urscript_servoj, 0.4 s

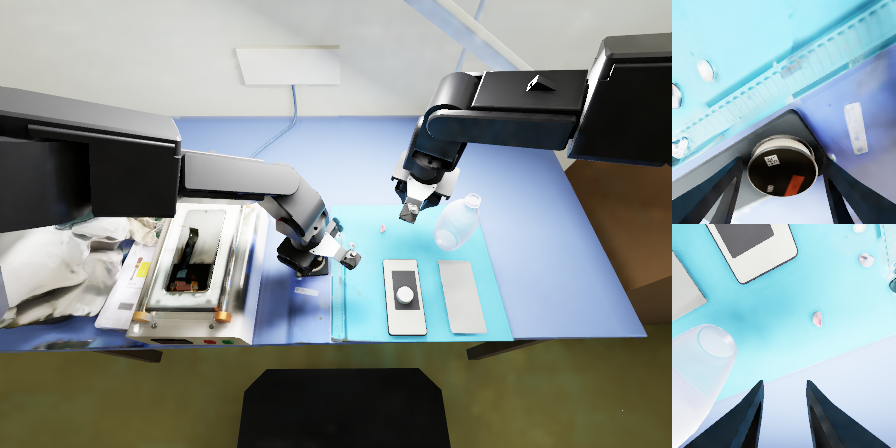R joints -72 24 99 -83 22 72 -7, 551 -131 106, 1 0 -100, 43 90 0, 33. L joints 64 -20 -110 80 36 -42 -44, 469 70 24, -2 -5 -100, -85 52 -1, 63. Torso joints 62. Base. Camera 221 25 587, 50 -1 -86, -1 -100 0
servoj([-1.2650, 0.4186, 1.7278, -1.4423, 0.3820, 1.2591, -0.1160]) # right
rq_move(171) # right
servoj([1.1250, -0.3539, -1.9118, 1.3992, 0.6220, -0.7335, -0.7618]) # left
rq_move(95) # left
set_torso([0.062])
set_base([0.000, 0.000, 0.0000])

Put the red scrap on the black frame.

rq_move(181) # right
servoj([1.1250, -0.3546, -1.9120, 1.4000, 0.6286, -0.7335, -0.7769]) # left
rq_move(91) # left
set_base([0.000, 0.000, 0.0003])
